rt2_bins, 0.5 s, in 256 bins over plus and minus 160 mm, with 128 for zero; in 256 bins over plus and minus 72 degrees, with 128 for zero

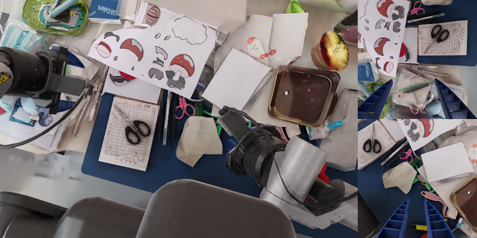R 281 -76 166, 31 28 -91, 82 -57 10, 28. L 302 310 183, 22 -34 -91, -98 -8 -20, 78. Camera 118 18 1152, 17 5 -98, 26 -96 0

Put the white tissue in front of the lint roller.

0 89 190 63 110 152 148 185 115 124 108 150 143 84 64
